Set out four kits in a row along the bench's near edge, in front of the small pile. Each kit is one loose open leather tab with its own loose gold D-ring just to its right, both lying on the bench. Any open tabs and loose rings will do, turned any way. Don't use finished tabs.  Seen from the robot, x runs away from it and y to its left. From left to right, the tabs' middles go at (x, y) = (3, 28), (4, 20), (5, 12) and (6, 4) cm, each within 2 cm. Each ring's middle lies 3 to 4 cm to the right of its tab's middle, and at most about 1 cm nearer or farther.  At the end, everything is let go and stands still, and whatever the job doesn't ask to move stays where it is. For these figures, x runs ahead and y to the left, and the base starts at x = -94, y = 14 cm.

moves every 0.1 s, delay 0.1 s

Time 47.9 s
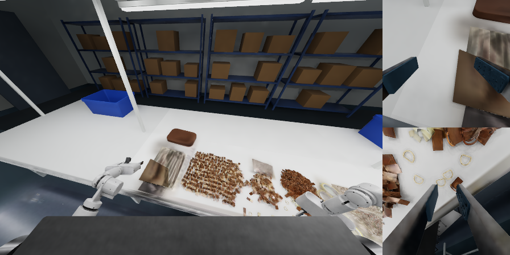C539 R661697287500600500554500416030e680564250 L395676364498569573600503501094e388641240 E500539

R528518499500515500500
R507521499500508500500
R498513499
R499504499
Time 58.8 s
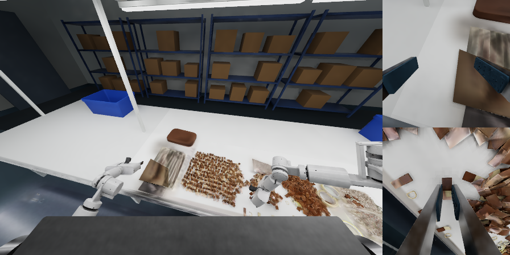C539 R603699310499600501571500570014e657582288 L395676364498569573600503501094e388641240 E500539

R554497465500538499500
R557500462500540500500
R556500462500541500500e530482446
R554505463499538499500
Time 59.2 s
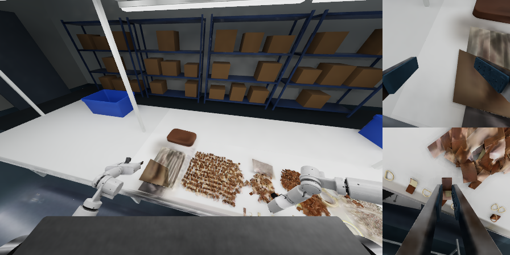C539 R625697295499600501598500519014e672574270 L395676364498569573600503501094e388641240 E500539

R552509465500536500500
R533516477500527500500
R516521489499519499500
R502516497500509500500
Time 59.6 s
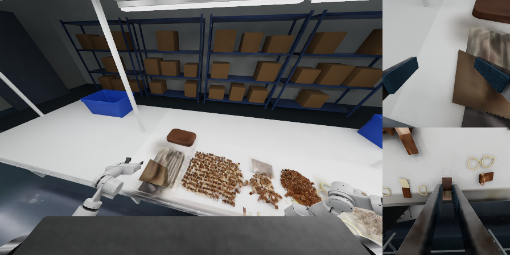C539 R643702284500600500596500472014e678570256 L396676364498569573600503501094e388641240 E500539

R500509500
R500504500
hold
hold
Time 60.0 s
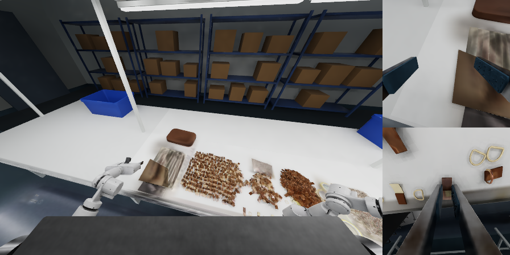C539 R643706284500600500595500468014e677572257 L395676364498569573600503501094e388641240 E500539

hold
R500500500500500500516
R500500500500500500516
R501491502500499500509
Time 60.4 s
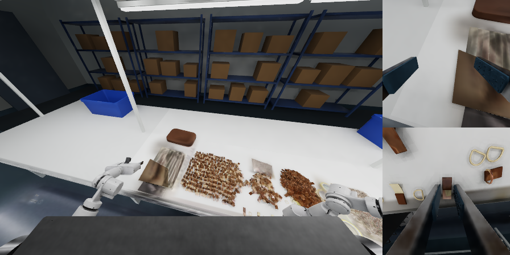C539 R643706284500600500595500468025e677572257 L395676364498569573600503501094e388641240 E500539

R503483505
R515483525500494500500
R526487543500489500500
R530491550500489500500
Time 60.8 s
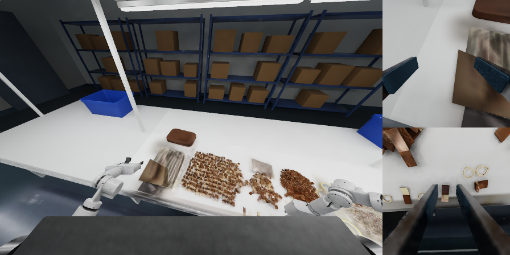C539 R647700290500600500597500476029e678569257 L395676364498569573600503501094e388641240 E500539

R529494550500489500500
R520496538500490501500
R512497524500491501500
R506499511500495500500
